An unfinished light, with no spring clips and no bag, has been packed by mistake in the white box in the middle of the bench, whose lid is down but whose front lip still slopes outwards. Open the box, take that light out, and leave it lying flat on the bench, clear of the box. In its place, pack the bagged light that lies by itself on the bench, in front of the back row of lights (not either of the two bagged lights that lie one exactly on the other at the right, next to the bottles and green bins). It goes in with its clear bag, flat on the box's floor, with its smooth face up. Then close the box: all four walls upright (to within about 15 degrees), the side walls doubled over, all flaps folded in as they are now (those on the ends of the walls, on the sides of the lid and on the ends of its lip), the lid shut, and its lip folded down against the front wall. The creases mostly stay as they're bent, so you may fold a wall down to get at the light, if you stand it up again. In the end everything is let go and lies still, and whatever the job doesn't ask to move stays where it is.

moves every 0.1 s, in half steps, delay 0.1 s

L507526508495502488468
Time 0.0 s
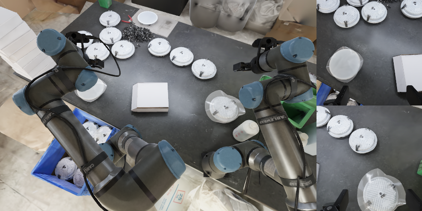C563 R606658381502587549600499497088 L424657383501588548600500497087

L515550515488506477468
L526592526479510457470
L532612532474512446487
L536628536472514438500
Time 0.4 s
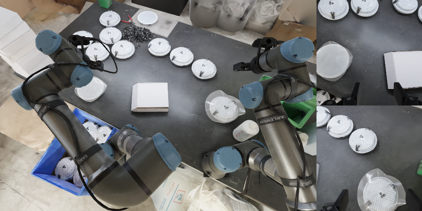C563 R606658381502587549600499497088 L427668386518590540598482494055

L536624536472514440500
L536624536472514440500
L536624536472514440500
L538624534472514440500
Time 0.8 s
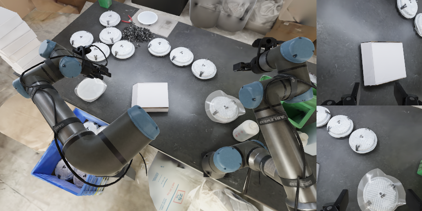C563 R606658381502587549600499497088 L434693393559579519581441493055

L538620534472514440500
L536614528474512448500
L534608526479510457500
L533602514488504477500
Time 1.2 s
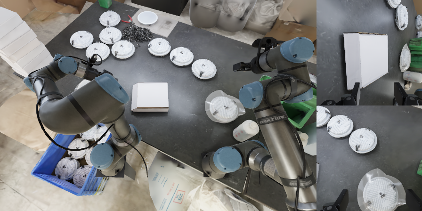C563 R606658381502587549600499497088 L440712398581559503559419499055

L535598510495502490500
L534592504
L534590504
L526570500
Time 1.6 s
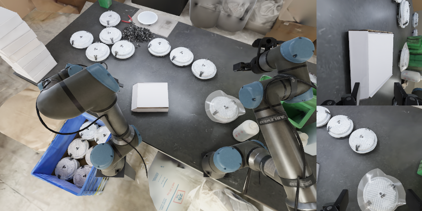C563 R606658381502587549600499497088 L446730400585553500553415500055

L520552499
L510526499
L506512500
hold
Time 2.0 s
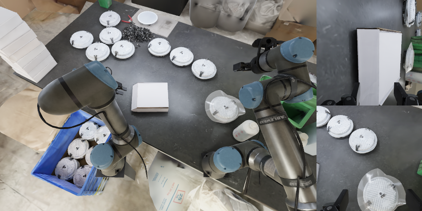C563 R606658381502587549600499497088 L449738400585553500553415501055

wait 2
L508512499
L516522499
L526540498500500496500
L534548500
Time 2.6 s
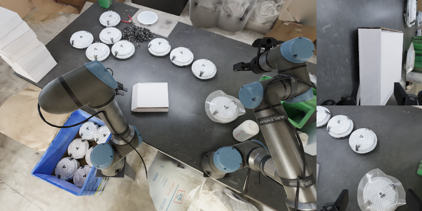C563 R606658381502587549600499497088 L451741400585553500553415501055

L538552497500498494500
L538548497
L534534498
L534522500
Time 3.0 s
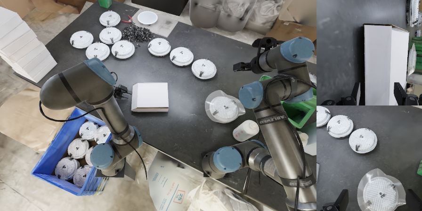C563 R606658381502587549600499497088 L458750399586550501550414501055

L532510502
L532510500
L526508500
L520506501
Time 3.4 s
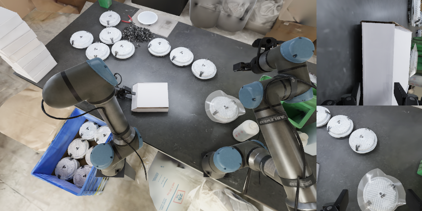C563 R606658381502587549600499497088 L463751399586550501550414501055

L510498501502500496500
L506494500501500492500
L496484498501500482500
L488478501500500474500
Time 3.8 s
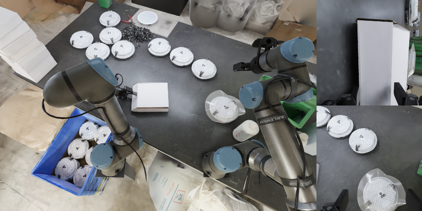C563 R606658381502587549600499497088 L465751399589546501546411501055

L482472503500500468500
L484472503500500468500
L488478503500500474500
L492484501501500480500
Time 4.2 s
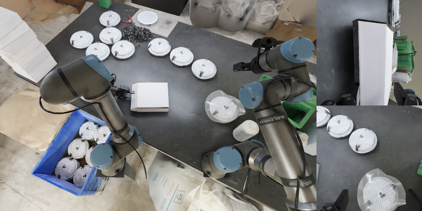C563 R606658381502587549600499497088 L463746399596528501528404501055

L496494500501500490500
L496498502
hold
hold
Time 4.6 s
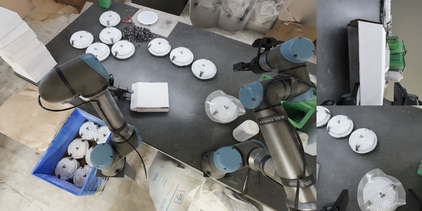C563 R606658381502587549600499497088 L462745399597524501524403501055

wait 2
L498500500500500502460
L500500500500500500460
L500500500500500500460
L500498500500500500463
